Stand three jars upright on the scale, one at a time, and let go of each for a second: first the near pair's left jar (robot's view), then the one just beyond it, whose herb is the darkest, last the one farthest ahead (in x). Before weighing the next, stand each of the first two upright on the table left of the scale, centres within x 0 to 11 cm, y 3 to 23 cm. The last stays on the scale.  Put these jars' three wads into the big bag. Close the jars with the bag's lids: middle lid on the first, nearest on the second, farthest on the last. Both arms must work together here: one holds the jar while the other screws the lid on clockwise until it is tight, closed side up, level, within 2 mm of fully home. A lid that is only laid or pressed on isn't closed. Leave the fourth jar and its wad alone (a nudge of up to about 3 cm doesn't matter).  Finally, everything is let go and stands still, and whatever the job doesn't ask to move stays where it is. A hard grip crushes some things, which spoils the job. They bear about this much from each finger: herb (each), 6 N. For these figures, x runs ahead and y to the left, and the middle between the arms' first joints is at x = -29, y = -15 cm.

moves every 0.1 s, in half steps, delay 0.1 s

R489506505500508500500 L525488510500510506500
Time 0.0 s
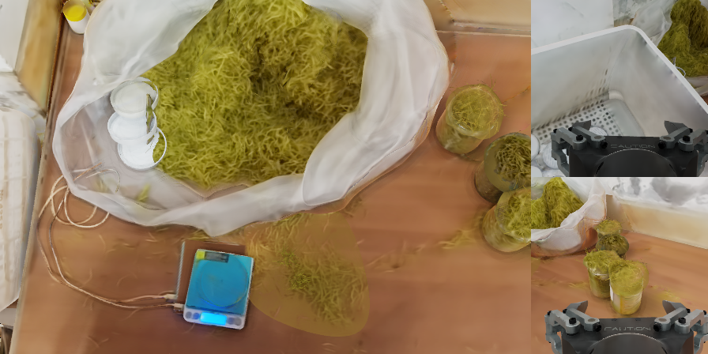C573 R643760277469559575592499539102e609731152 L358761302543558569584503446101e373739176

R478514512502516499500 L553478519497518513500
R470514512502514499500 L559474520497520513500e475446508
R468514512502512499500e477496475 L558476518497520513500e475438508
R469514514502516501500e475492474 L559476520496520516500
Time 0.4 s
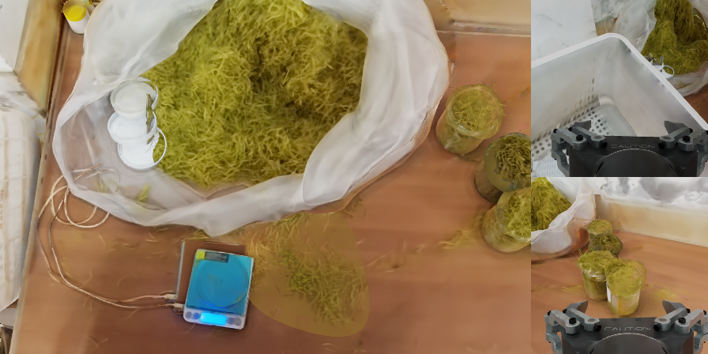C573 R640762279478558579596498529102e605734149 L367758305546562563577508437101e370733179

R469518508498514501500 L557474520498520515500
R468516510500512500500 L558476518497520513500
R467516515502516499500 L563476519498522515500e478448528
R468514512501514502500e480486478 L553480515497520513500e481444523
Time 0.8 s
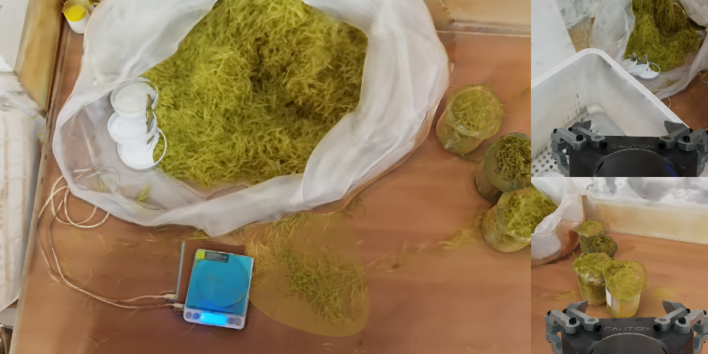C573 R636766282488558581599497517102e600734144 L379753309547569555566514427101e365726184

R464510513502512501500e486472479 L555482513497518513500
R468520510499516498500 L563482513498520515500
R470516510500512500500 L558484508497520513500
R467512515502512501500e491484488 L557488504497520511500e487466530
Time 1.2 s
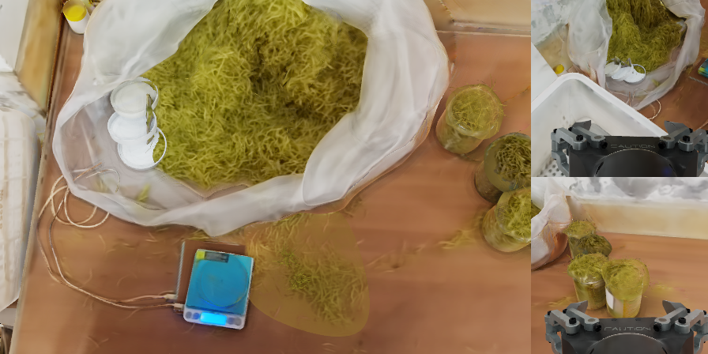C573 R631769284497557582600497505102e596733140 L390749312547574547554518418101e362719190

R471514514502518501500e490476486 L563488504497520513500e486462535
R465520507498512501500 L559488503497518513500
R466516511500512500500 L560492499497520513500
R469516514502516499500e499486496 L567494497498522515500
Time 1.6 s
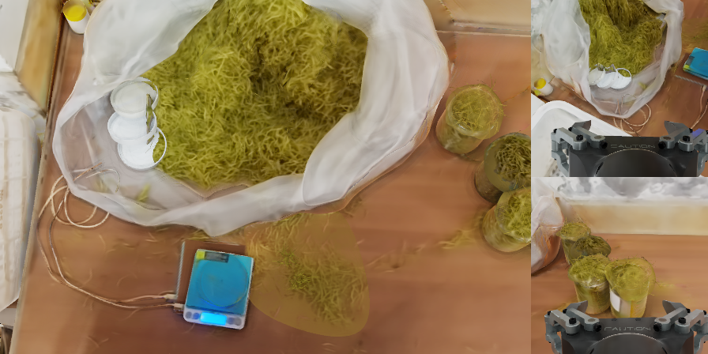C573 R626772286507556583600497494102e594731138 L402747313546580539541520411101e359713198

R466512513502512501500e507468496 L563496496497520513500
R465518509498512501500 L562498492497520513500e492480541
R470516512500516500500 L567500489498522515500e494480547
R465512515502512501500e518482508 L565500489498522515500
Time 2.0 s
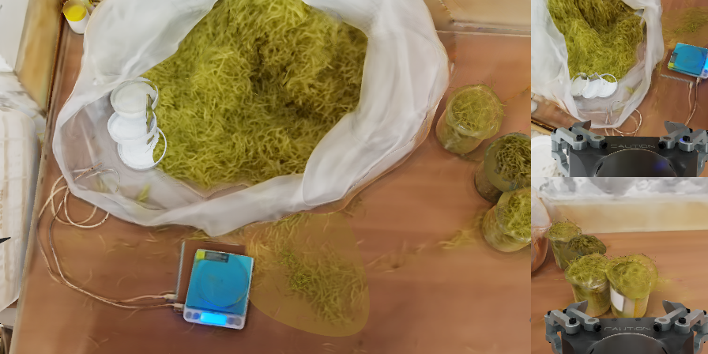C573 R622775289517555581598497481102e594729138 L414747312543585531526522406101e357711207

R466512513502512501500e528468511 L565502487497520513500
R466520511498514501500 L569502486497522513500
R466516513501512502500 L566502485497520513500
R467510515502512501500e531498525 L564504485497520513500
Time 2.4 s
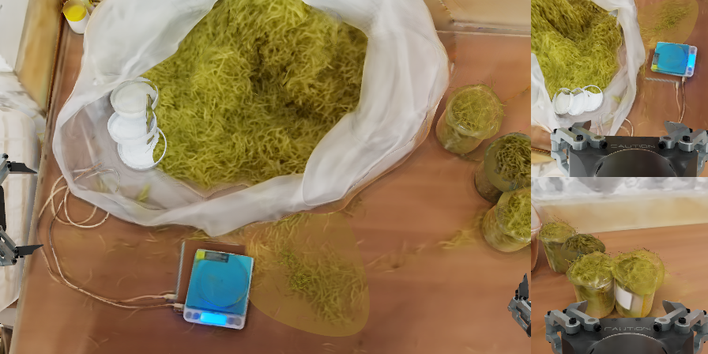C573 R617778291526555579595497470102e599728141 L428747310538589524510522403101e357710219

R469512514502514501500e540496533 L568504482498522515500
R464516513501512502500 L572504483498524515500
R466516513502514501500 L569510480494524518500
R465514515502516501500 L573516477491524521500e522432583
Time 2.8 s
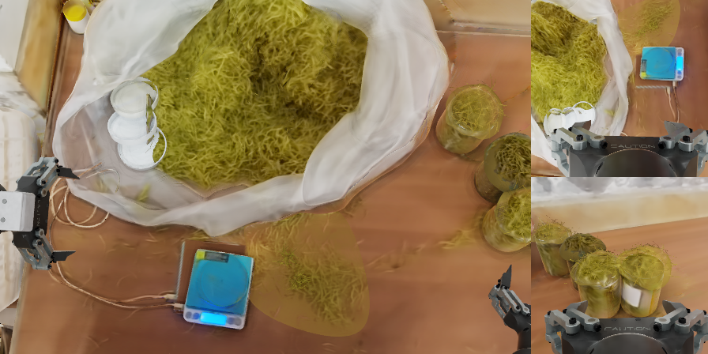C573 R613781293535554576591498459102e606729148 L441747307533593518494522403101e358707232

R465512515501512502500 L562516476494522518500
R465512517502512501500 L557516479496520516500
R467514517502516499500 L561518480496520516500
R469512514502512499500 L547518482497516513500
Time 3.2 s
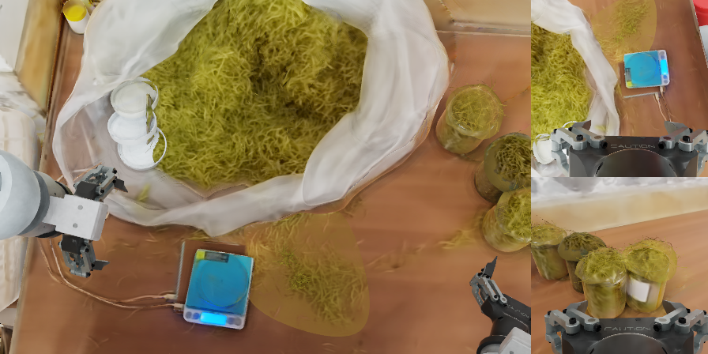C573 R608784296545553572585498448102e614735160 L455750303524597510476516404101e363692246

R467512517502512501500 L546518480497518513500
R467516517502518501500 L558520477496520516500
R473512517502512501500 L545518482497516513500e552428542
R473512517502512501500 L539518484497516513500
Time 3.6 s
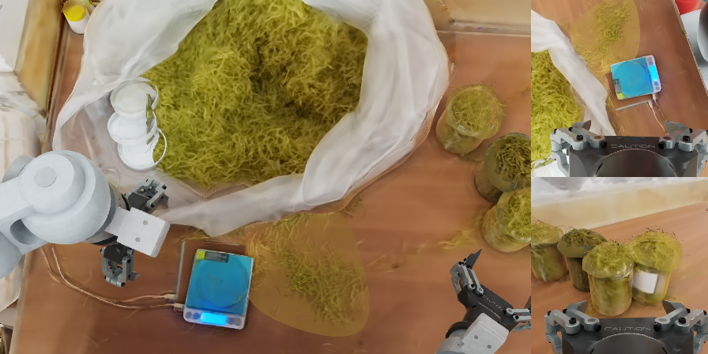C573 R602787298553552567579499439102e620744177 L466753299515599506462511408101e373676257

R476514512500516500500e437624529 L548522479497518513500
R472514518501512502500e416632518 L551520481497518511500e571438544
R484510510502508501500 L527510491500510506500e549448512
R491510506502508499500 L517508495500506506500
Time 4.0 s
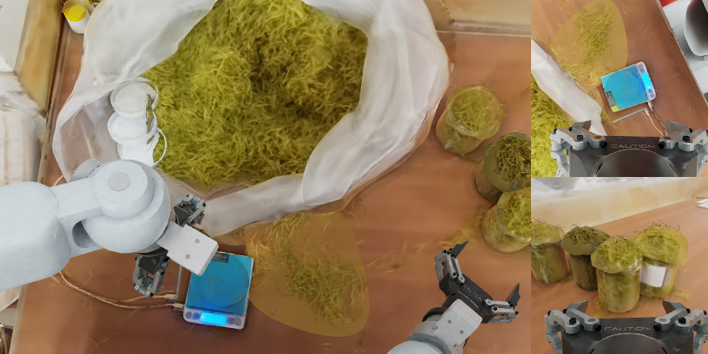C573 R598789300558552562573499432102e609765183 L475757295508600502451506413101e385665265

R491508506500508500500e411580490 L522512490498508507500
R487512505499508502500e409574491 L525512492500508506500e551456512
R493508504501508502500 L521506494499506504500e549452500
R495506503 L514506496499504504500
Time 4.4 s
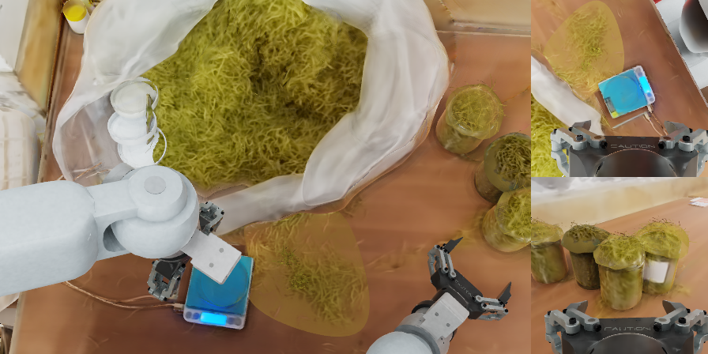C573 R596790301562552559569500428102e594777182 L479759293504600501446503416101e394658267

R495506503500504500500 L512506499499504504500
R495504503e442532492 L512504497e535464493
R494506502e440530493 L512502497501504502500e539456484
R498506499501504502500 L506504500
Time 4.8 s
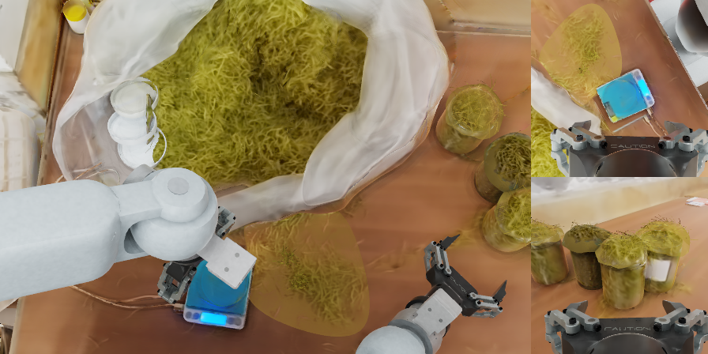C573 R594790302563551558568500427102e586783182 L482760292502600501443501418101e401652267

R498506501 L508506498499502502500
R497504503 L506504498e533468485
Re464514497 L504500499e528470482
Re466514496 L497498505
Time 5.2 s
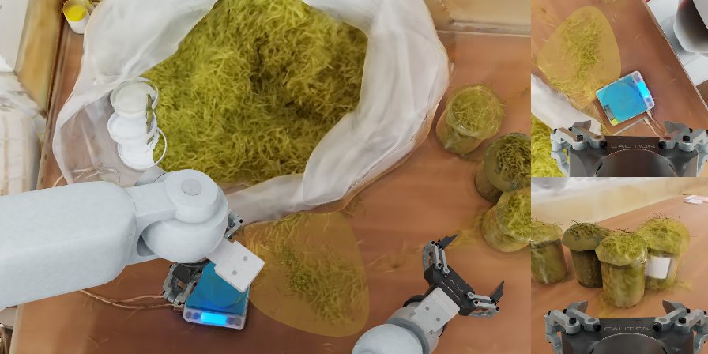C573 R594791302564551558567500426102e581785182 L484761292501600500442500419101e406647265

R501506496
hold
hold
hold
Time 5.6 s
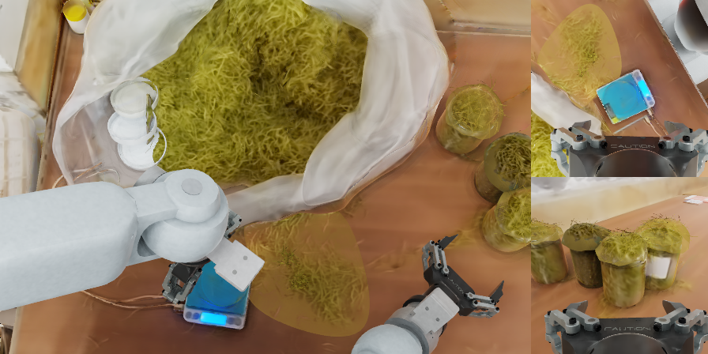C573 R594791302564551557567500426102e578786181 L483761292500600500442500418101e407645264

hold
R518510520503508495494
R537518540506514490494
R539522546506512490495e465524534
R537518540504508493500e461522527
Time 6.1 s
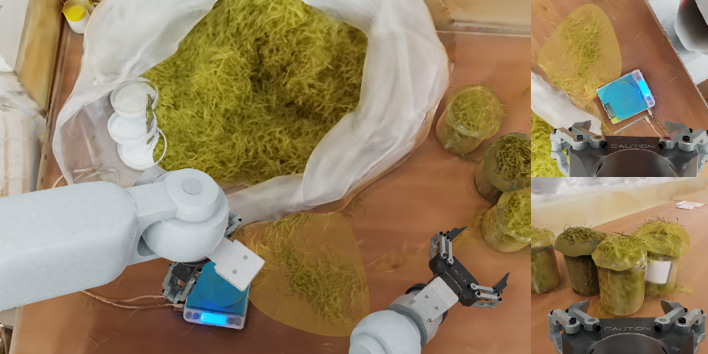C573 R599793307569547555562500422097e577788185 L483760292500600500442500418101e407645264

R540516533501506498500
R543506532
R526500520
R523500517e497504511
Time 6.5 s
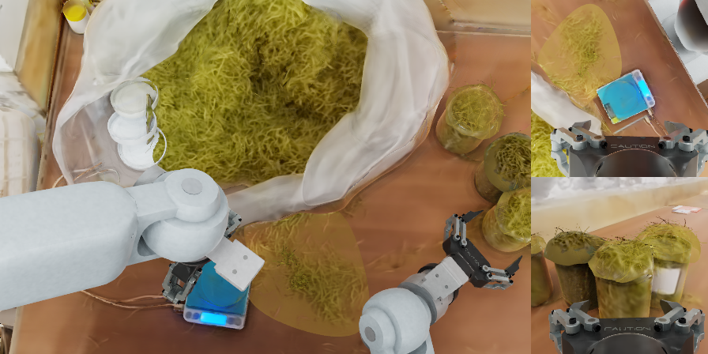C573 R606796314572545553559500420096e573791190 L483760292500600500442500418101e407645264

R523502519e497504511
R527500516
R513498511
R511498510
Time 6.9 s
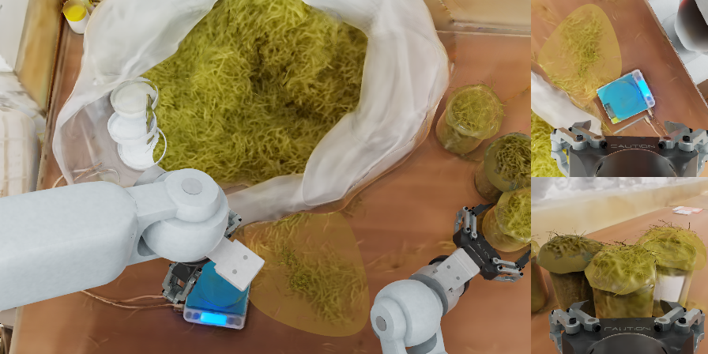C573 R610796317572545553559500420096e573791192 L483760292500600500442500418101e407645264

R511500512
R515500511
R513498509
R510498508
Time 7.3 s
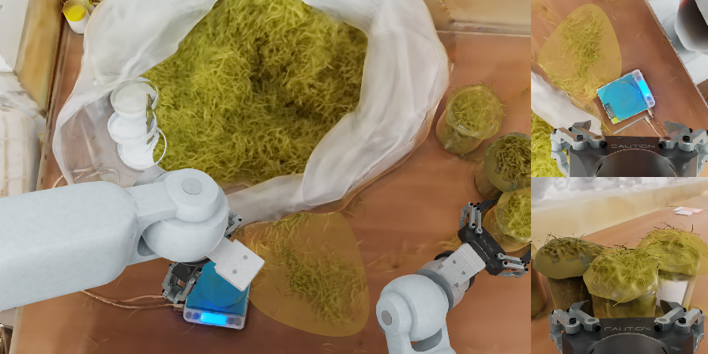C573 R612796318572545553559500420096e574791193 L483760292500600500442500418101e407645264

R510498508
R510500508
R508498506
R503498503502500499492
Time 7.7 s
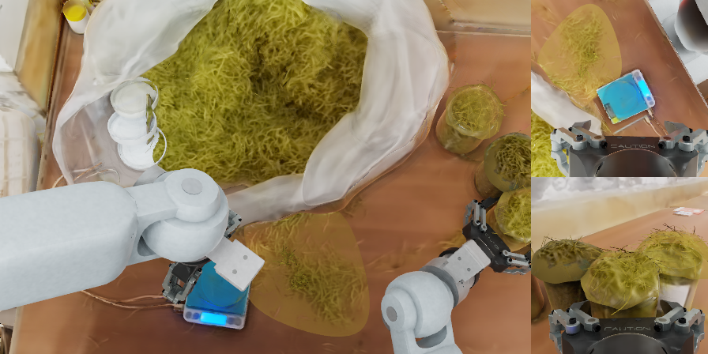C573 R614796320572545553559500419096e575791194 L483760292500600500442500418101e407645264

R501498502502500499492
R500500500500500500484
R500500500500500500484
R500500500499500498484
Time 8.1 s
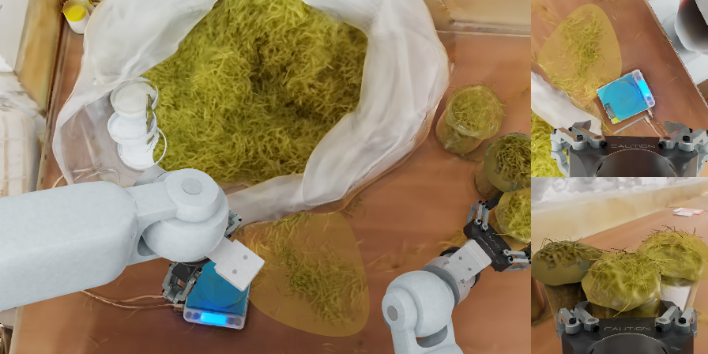C573 R614796320572544553559500419085e575791194 L483760292500600500442500418101e407645264

R500500500500500500484
R500500500500500500492
R500500500500500500492
R500500500500500500492
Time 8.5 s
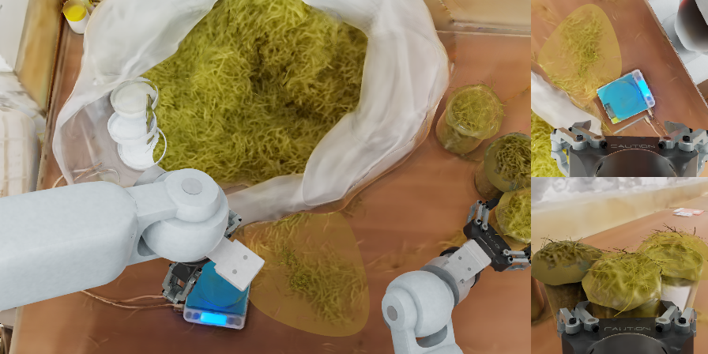C573 R614796320572544553559500419085e575791194 L483760292500600500442500418101e407645264

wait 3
R493486496 L500500500500502500500
R485474491
R466462480502494499490 L498500501501504502500e522476482
R451460469502490499490 Le529470476
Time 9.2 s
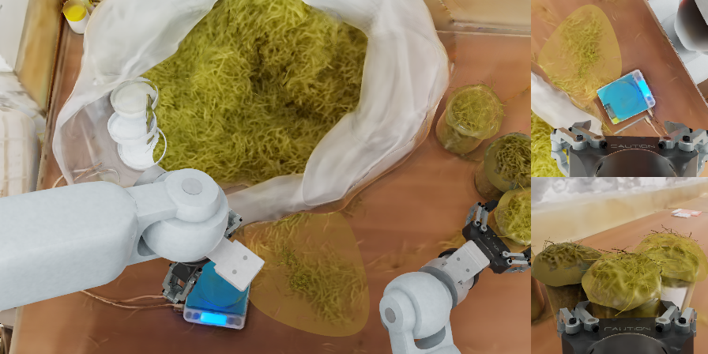C573 R613793318572544553559499420085e575791194 L484761292500600500441500419101e408645264

R451466469500488500490
R459470478502488501490 L500502500500504500500
R462476481502484501490
R459480484500480500490 Le525474475
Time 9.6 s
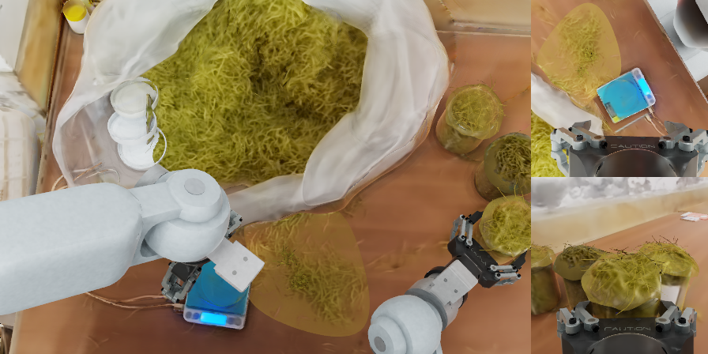C573 R604788313567544559566500425085e575789187 L483761292500600501440500420101e410642262

R457482484500474500490 L499500498500504500500e528470474
R453482487502470499490e567448446
R453482487502466499490e589428444 L499502498500504500500
R448484491500460500490
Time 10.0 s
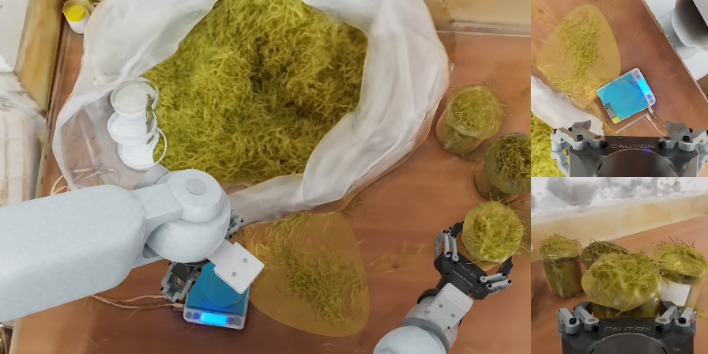C573 R595785310554545571579500439085e585781177 L483760292500600501439500421101e413639259

R452486492499460498490 L501500498499504498500
R455486493501462498490e584398456 L500500500500504500500e517484485
R459490492502466499490e578396467 L500500500500504500500e517486487
R461490494499466498490
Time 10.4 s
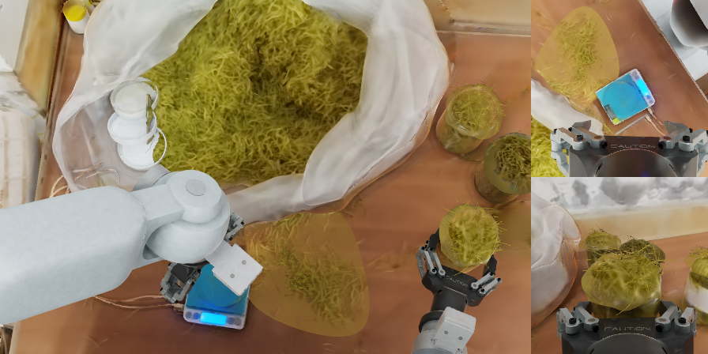C573 R584784309532544584593500464085e601762166 L483761292500600500437500422101e414638258

R461492494499466498490 L501500502500504500500
R464490495502468499490
R459492494500466500490 L500500500500504500500
R457492495499462498490 L500498500500504500500
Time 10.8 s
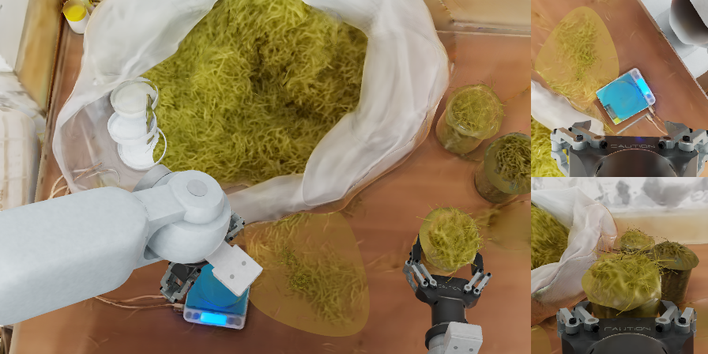C573 R575782309510544589599501489085e610746161 L483761292500600501436500424101e415638258

R459494494499464498490 L500498500500506500500
R461498494499466498490
R457496493502464499490
R457496493502464499490 L500500500500504500500
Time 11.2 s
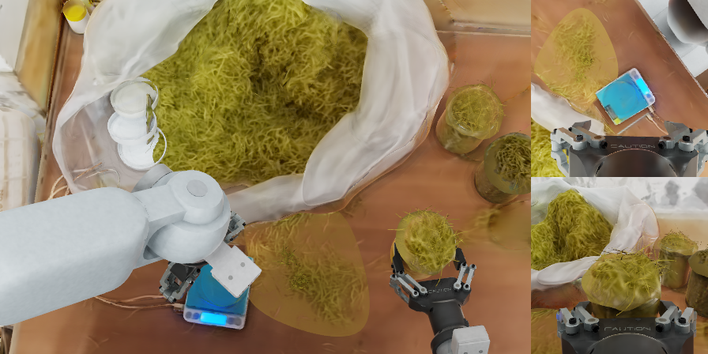C573 R565781307485544588599501516085e614735160 L483761292500600501434500425101e415637257

R459500492499466498490
R455498495499468498490 L500500500500504500500
R453498494500468500490
R450498492502468499490 L500500500500504500500
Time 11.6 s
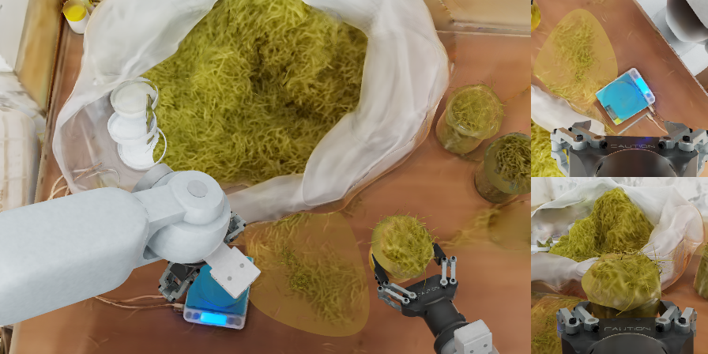C573 R554781305463544582591501541085e618729163 L483761292500600501432500426101e415637257

R452500492501470498490
R449500493500468500490 L500500500500504500500
R446498491500468500490
R449500493502470499490 L500500500500504500500
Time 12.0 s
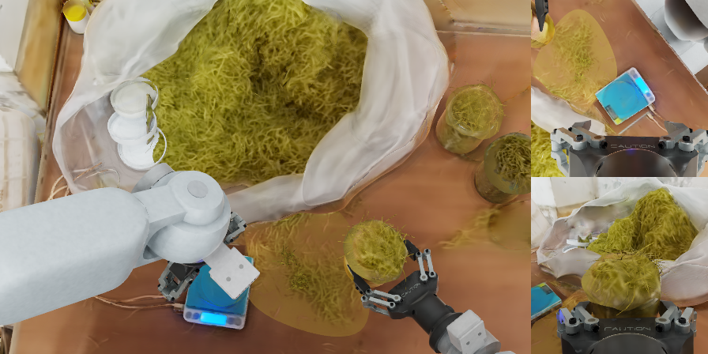C573 R543781303445544571579501561085e624725172 L483761292500600501431500428101e415637257

R444500490502472499490
R445504487500472500490 L500500500500504500500
R441502486500470500490
R443504488500472500490 L500500500500504500500
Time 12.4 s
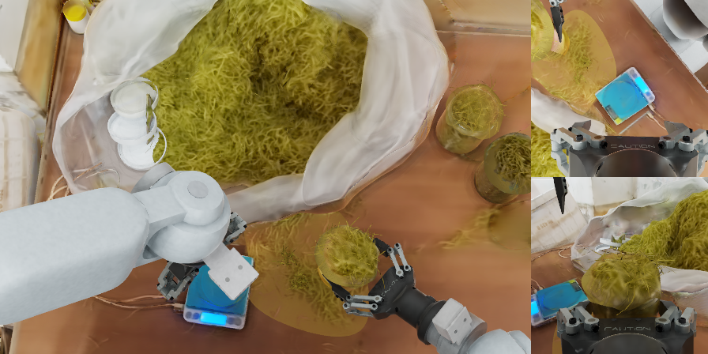C573 R531781300431544558565500576085e630718187 L483761292500600501430500429101e415638257

R438506485500472500490 L502500499500506500500
R433510482499470498490
R457508486499480498490
R457510484499480498490
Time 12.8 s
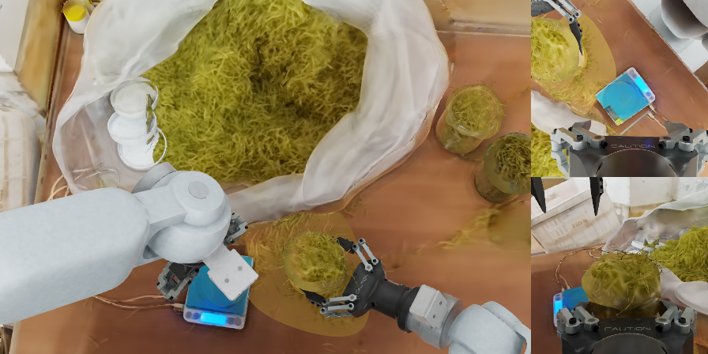C573 R519782298421544544548500587085e633701213 L483761292500600501428500430101e415638258

R440506484500474500490 L500500500500504500500
R454504489500480500490
R456506489500480500490
R440506484500472500490 L500500500500504500500
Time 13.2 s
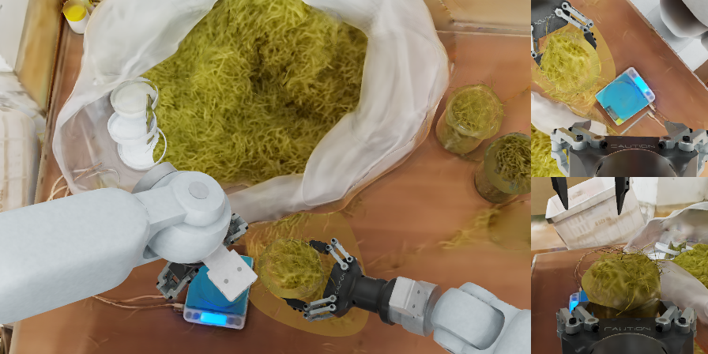C573 R509784295416544531535500594085e629694230 L483761292500600501427500431101e415638258

R449502488500478500490
R453506494500482500490e474502560
R438510491500478500490e466506575 L500500500500504500500
R451504494501484502490
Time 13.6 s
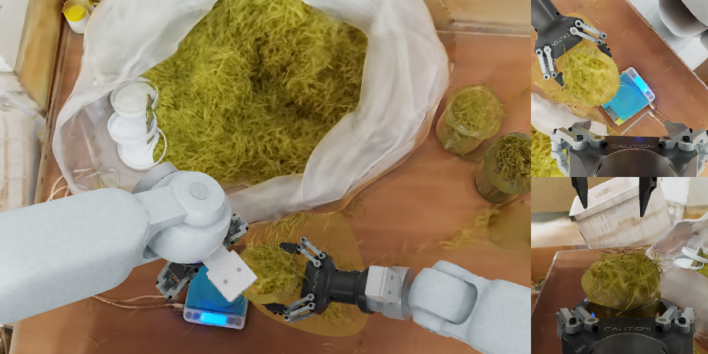C573 R498785293412545517519500598085e623692245 L483761292500600501426500432101e415638258

R455508501501488502490
R452512504500490500490
R455508503500492500490
R466508503500494500490
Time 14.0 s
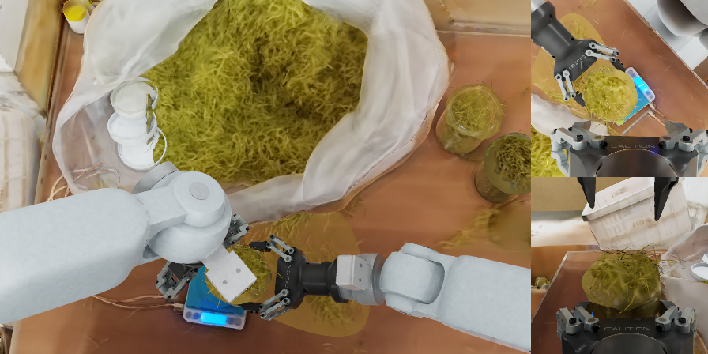C573 R488787292411544509511500599085e616693258 L483761292500600501426500433101e415638258

R470510506
R474508505500496500490
R480506503
R482504503
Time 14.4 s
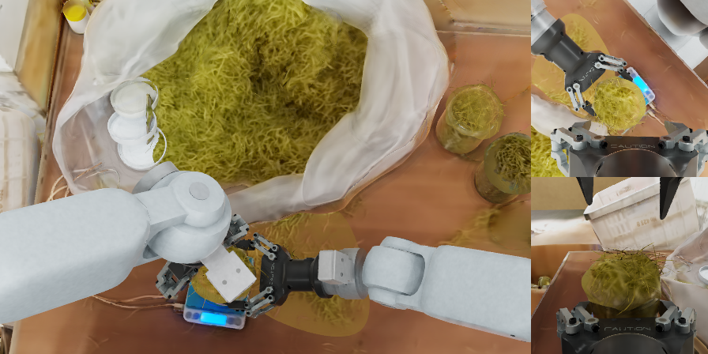C573 R483789293411545507508501600085e612694264 L483761292500600501425500433101e415638258

R488502501501498502490
R494506502
R497508503
R496510501
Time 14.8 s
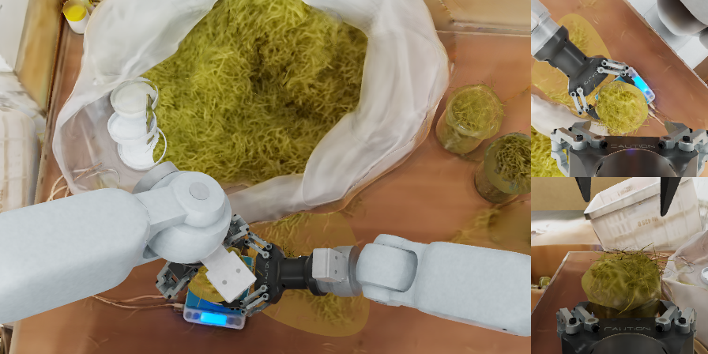C573 R481790293410544506507501600085e610695266 L483761292500600501425500433101e415638258

R496510499
R500510500
R502510499
R504510499
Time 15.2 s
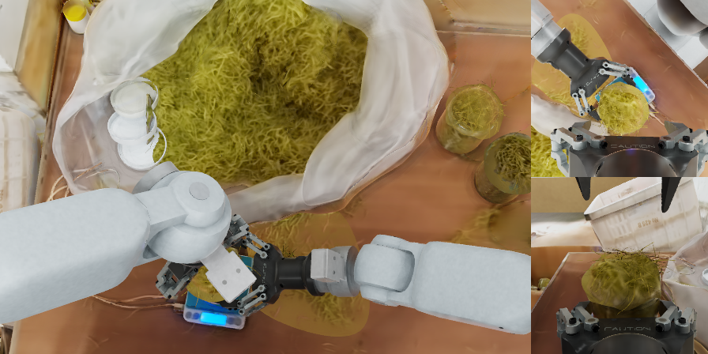C573 R480791294410543506507500600085e609696267 L483761292500600501425500433101e415638258

R504510499
R504510499
R504510499
R504510499
R504510499
R504510499
R504510499 L502522501
R504510499 L505546503
R504510499 L504556499
R504510499 L502550499498502501500
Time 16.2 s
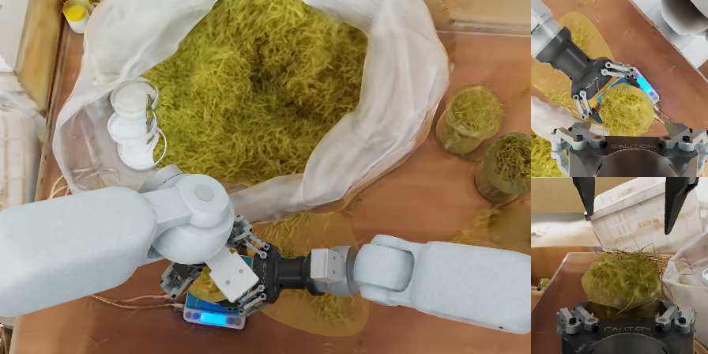C573 R480791294410543506507500600085e609697267 L485766293500600501425501434101e417639262

R504510499 L500530500e503516526
R504510499 L498526499e500516523
R504510499 L502526499
R504510499 L499526498
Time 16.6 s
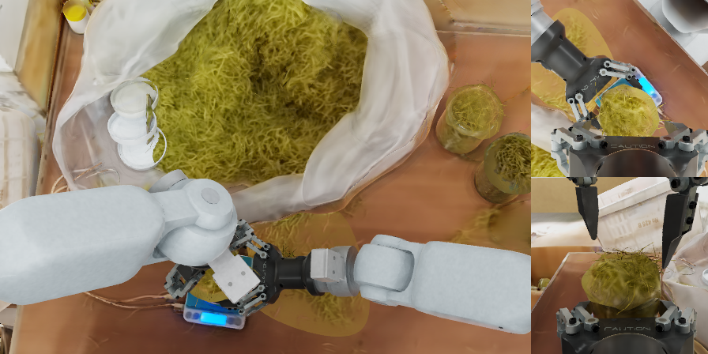C573 R480791294410543506507500600085e609697267 L485773293501600500425501434101e418642267

R504510499 L498518499
R504510499 L498516499
R504510499 L498516499
R504510499 L495516497e496514516
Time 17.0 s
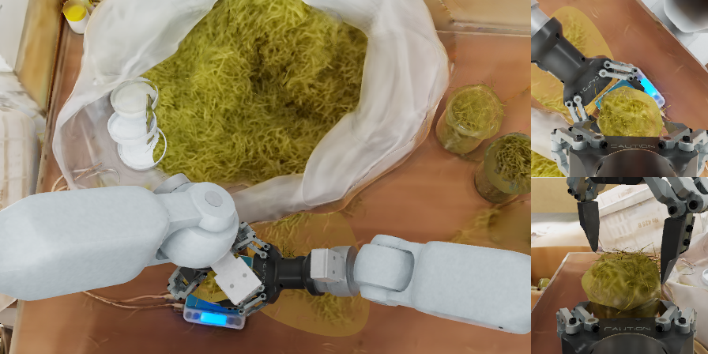C573 R480791294410543506507500600085e609697267 L486776293501600500425501434101e419644270

R504510499 L496516499e494516516
R504510499 L499514496
R504510499 L501512498
R504510499 L499508498500500500476
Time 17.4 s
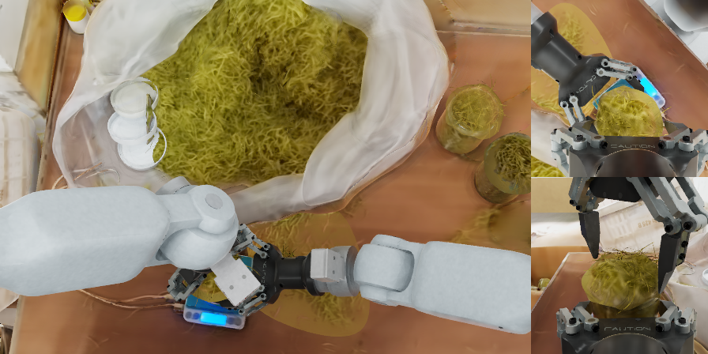C573 R480791294410543506507500600085e609697267 L485779293500600500425500434101e419646272

R504510499 L498504499501500502476
R504510499 L498502499501500502482
R504510499 L498502499500500500495
R506510498 L497502497
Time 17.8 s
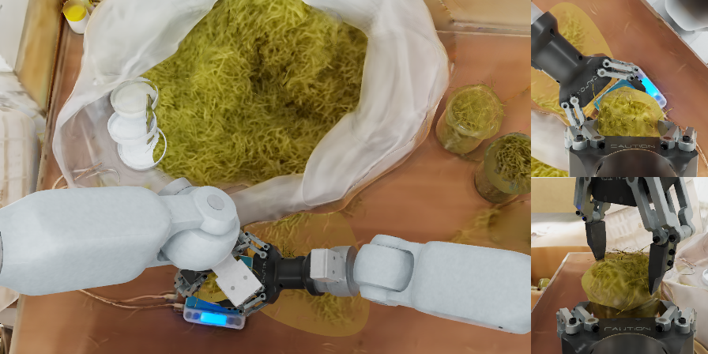C573 R480791294410543506506500600085e609697267 L485780293500600501425501434080e419646273

R506510498 L497502497
R506510498 L497502497
R506510498 L497502497501500502507
R506510498
R506510498
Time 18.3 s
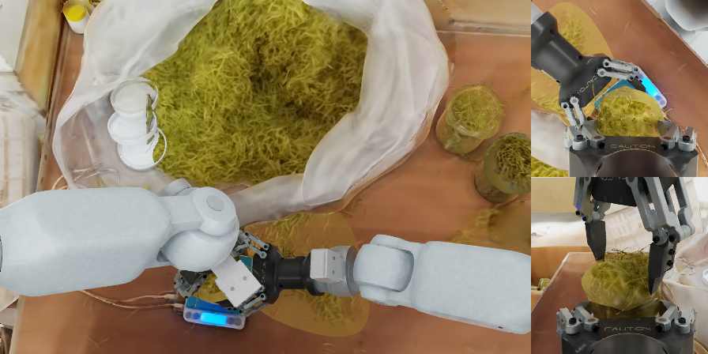C573 R480791294410543506506500600085e609697267 L485780293500600501425501434080e419646272

R506510498
R506510498
R506510498
R506510498
R506510498
R506510498 L499502498498484501500
R506510498 L500502500498470501500
R506510498 L498500501500466500500
R506510498 L496500501500464500500
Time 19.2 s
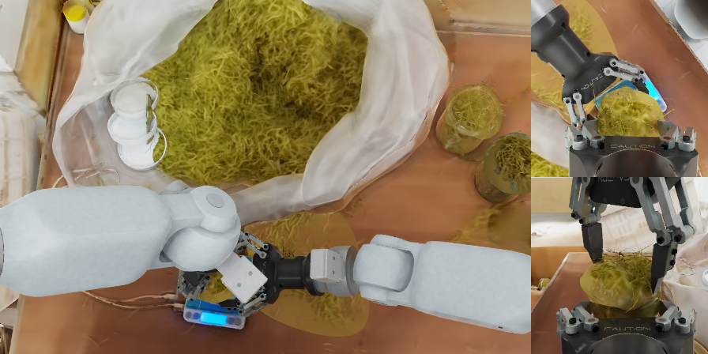C573 R480791294410543506506500600085e609697267 L486780293500600500435501424079e420646273

R506510498 L499496498500480500500e517482485
R506510500 L500490500e526472479
R506510500 L498488501
R506510500 L498488501
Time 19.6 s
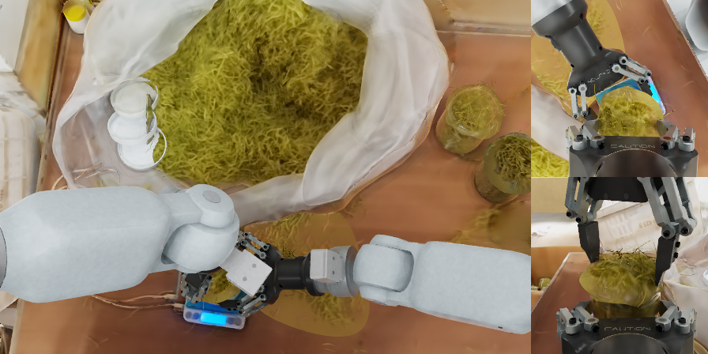C573 R480791293410543506506500600085e609697267 L485779293500600501444501417078e421644270

R506510500 L500488500
R506510500 L502486501e512482482
R506508500 L503484503500500500504e513480478
R506508500 L502482506
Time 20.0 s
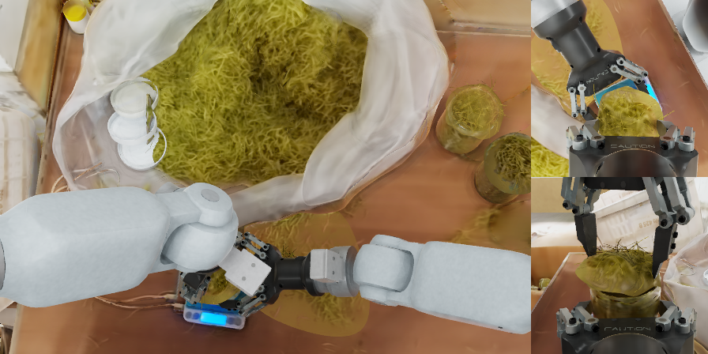C573 R480791293410543506506500600085e609697267 L485776292500600500444500417077e422641268

R506510500 L503470505
R504510501 L503456505
R504508501 L506450509
R506508500 L508450506
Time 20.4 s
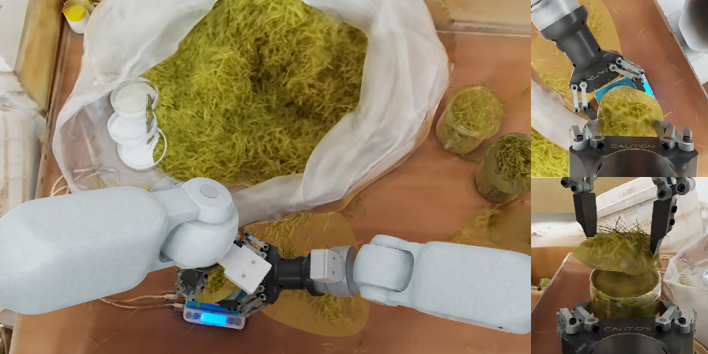C573 R480791293410543506506500600085e609697267 L484770292499600500444499417073e422639263

R506510500 L508470506
R504510501 L506488507
R504508501 L503496503
R506508500 L503496503
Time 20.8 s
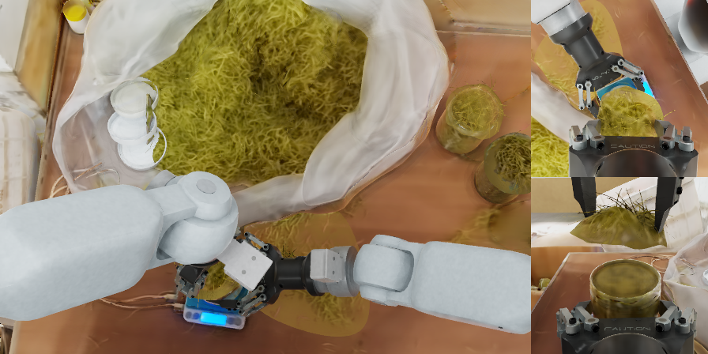C573 R480791293410543506506500600085e609697267 L485766292499600500444500417073e421637260

R506508500 L503496503
R504508501 L503496503
R504508501 L503498503
R506508500 L503498503
R506508500
R504508501
R504508501
R504508501
R506508500499500496517 L506498530500508500500
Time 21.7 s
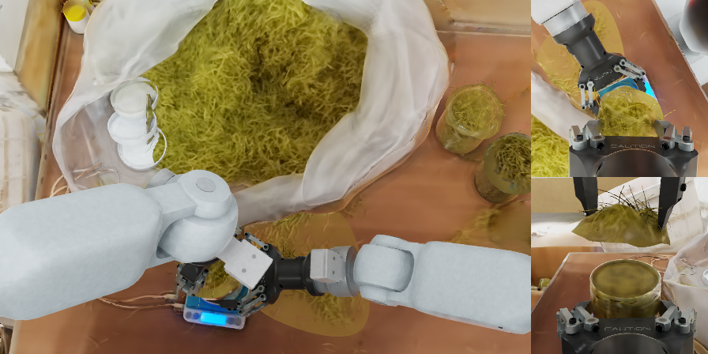C573 R480791293410543506506500600085e609697267 L485765293500600500444500417073e421637260

R506508500499500496517 L511496559500514500500
R502502499500500500514 L512496569500512500500
R498496499501500502505 L510502570500514500500e503528543
R498496499 L510508572502516499500e500534549
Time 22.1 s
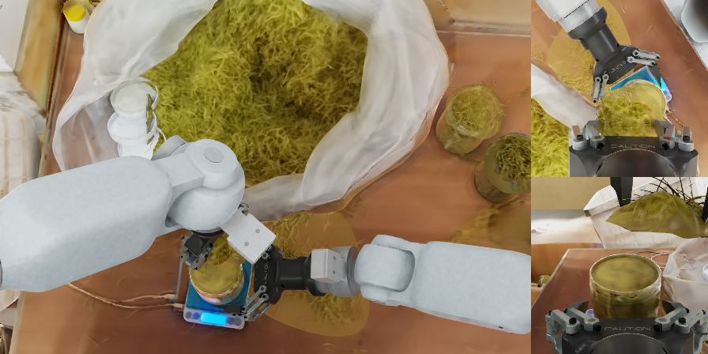C573 R481792293411544506507501600100e609697267 L487765303499600500436500423073e423639265

L513506557501512498500
R514492498 L513510557499512498500
R531488498 L513518565500516500500
R541486498 L510524572500516500500e510544553
